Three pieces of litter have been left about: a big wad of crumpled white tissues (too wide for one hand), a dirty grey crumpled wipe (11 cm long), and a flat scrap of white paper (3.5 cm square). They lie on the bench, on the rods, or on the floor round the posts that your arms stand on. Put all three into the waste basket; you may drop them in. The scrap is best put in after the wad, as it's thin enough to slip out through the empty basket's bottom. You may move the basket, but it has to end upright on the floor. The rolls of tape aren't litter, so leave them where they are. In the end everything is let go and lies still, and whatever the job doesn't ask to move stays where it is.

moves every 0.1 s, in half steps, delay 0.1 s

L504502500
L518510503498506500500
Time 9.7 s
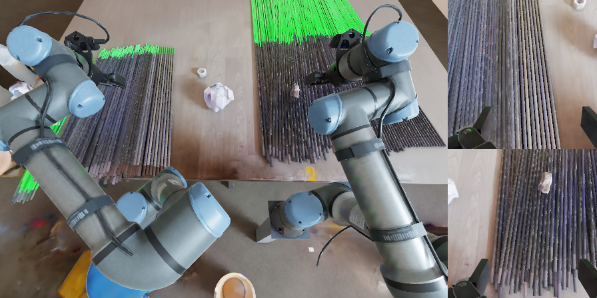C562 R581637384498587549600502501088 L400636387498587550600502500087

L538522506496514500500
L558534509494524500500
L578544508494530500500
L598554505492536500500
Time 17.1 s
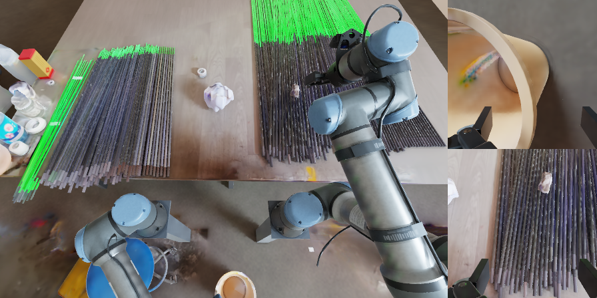C562 R581637384498587549600502501088 L491885180526593527434537435087

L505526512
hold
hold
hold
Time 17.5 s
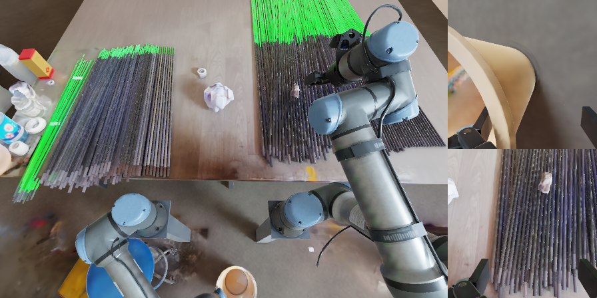C562 R581637384498587549600502501088 L492893183526593527434538435087

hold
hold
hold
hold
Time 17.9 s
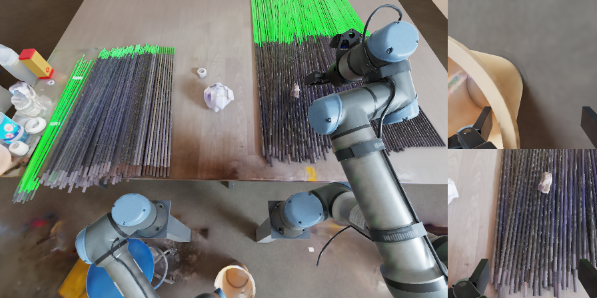C562 R581637384498587549600502501088 L492893183526593527434538435087

L503498510
L507498522
L510498529
L510498529
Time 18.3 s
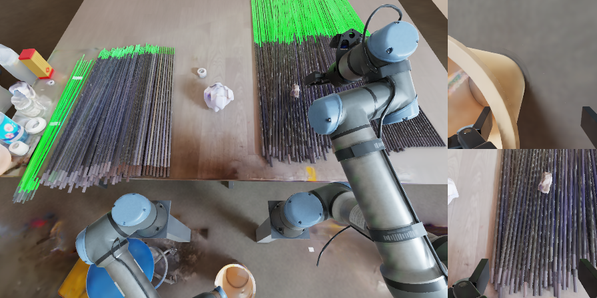C562 R581637384498587549600502501088 L493893186526593527434537435087

L510498529
L510498531
L509498525
L509500527
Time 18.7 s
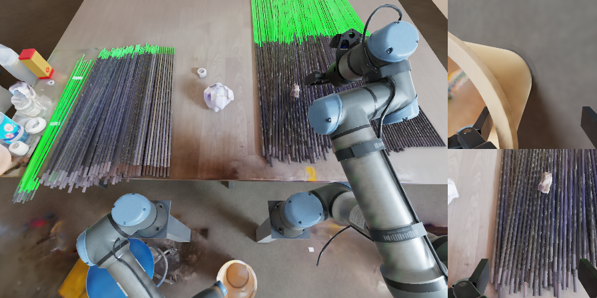C562 R581637384498587549600502501088 L494893191526593527434537435087

L509500527
L508500531
L504500528
L504502528
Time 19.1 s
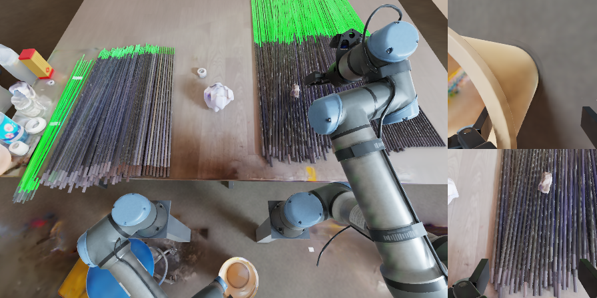C562 R581637384498587549600502501088 L496893196526593526434537435087

L505502526
L505502524
L503502522
L503502520
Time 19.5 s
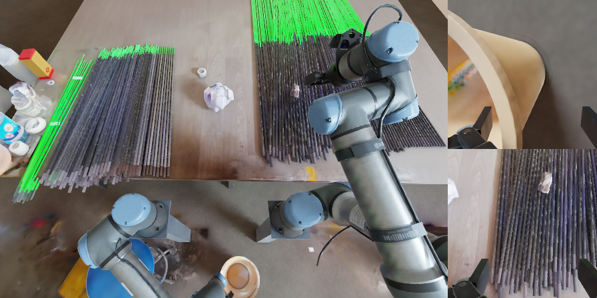C562 R581637384498587549600502501088 L497892200526593526434537435087

L501502520
L501502518
L499504514
L499504514
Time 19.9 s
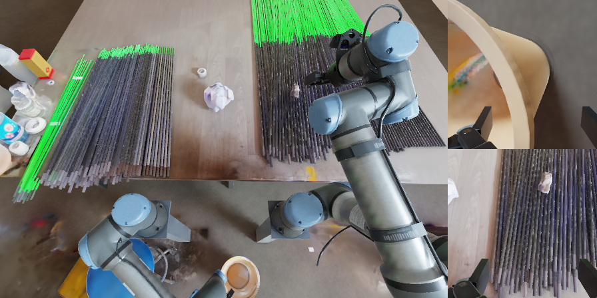C562 R581637384498587549600502501088 L498892202526593526434537435087

L499502514
L499502514
L499502512
L499502510
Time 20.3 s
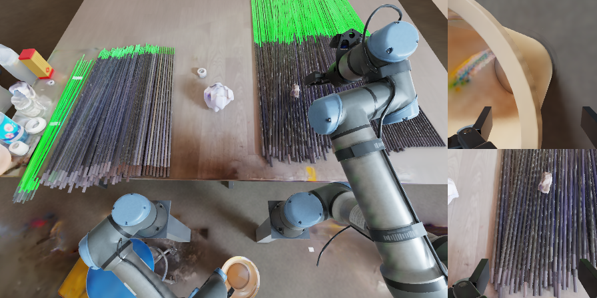C562 R581637384498587549600502501088 L499892204527593526434537435087

L499502510
L500502508
L500502508
L500504508
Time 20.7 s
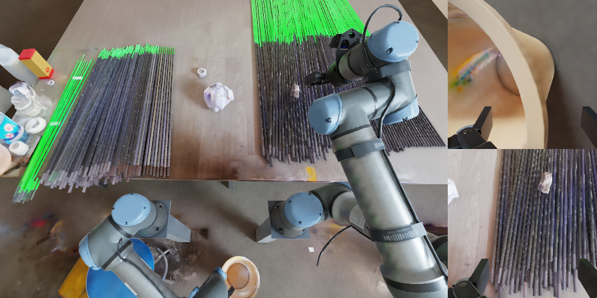C562 R581637384498587549600502501088 L499892206527593526434537435087

L497504510
L498504508
L500502508
L500502508
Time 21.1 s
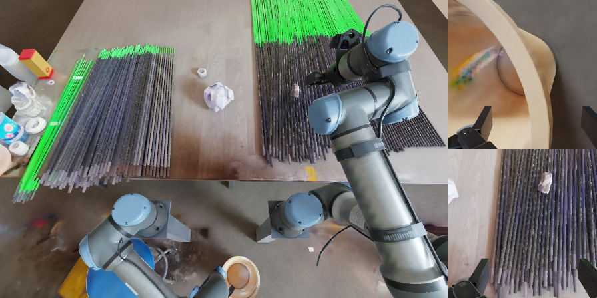C562 R581637384498587549600502501088 L499893207527593526434537435087

L500502508
L498502508
L498502508
L498502508
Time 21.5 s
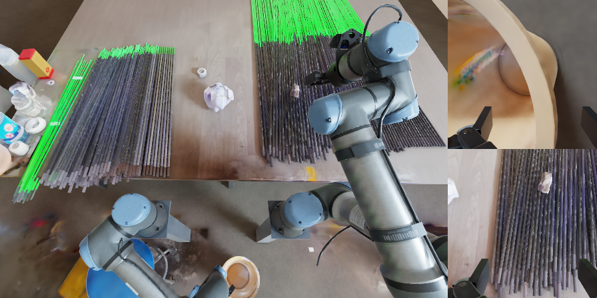C562 R581637384498587549600502501088 L500892208527593526434537435087

L498502506
L498502506
L498502504
L498502504
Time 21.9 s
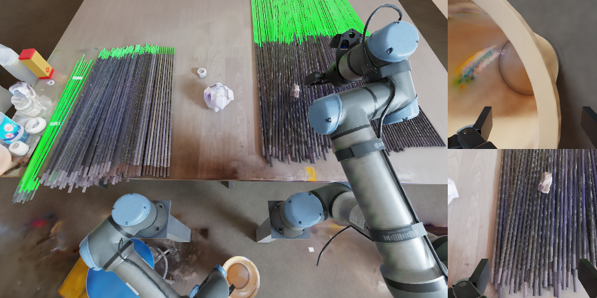C562 R581637384498587549600502501088 L500892208527593526434537435087

L498504502
L498504502
hold
hold
hold
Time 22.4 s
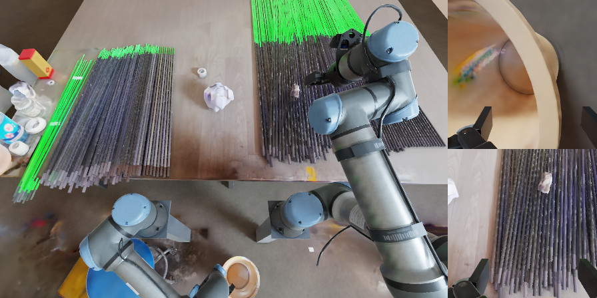C562 R581637384498587549600502501088 L499893209526593527434537435087

L500500500500500500460
L500500500500500500460
L500500500500500500460
L500500500500500500460
